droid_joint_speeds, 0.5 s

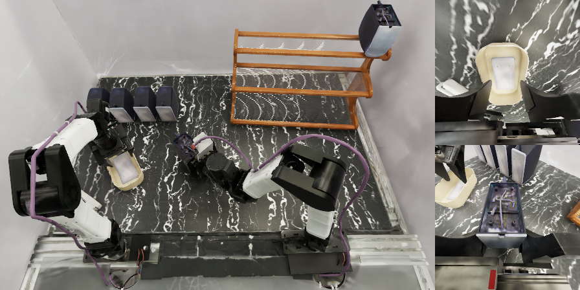R joints 59 106 38 51 18 5, 278 62 73, 73 62 -28, 65 -76 1, 61. L joints 5 95 60 -42 -5 -24, 303 333 54, 23 12 -97, 50 -87 2, 69. Camera -139 -20 849, 51 0 -86, -4 -100 -2

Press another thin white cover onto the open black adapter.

[0.00, 0.07, -0.01, 0.04, 0.00, 0.01, 0.57, 0.00, 0.05, -0.06, 0.08, 0.00, 0.00, 0.26]
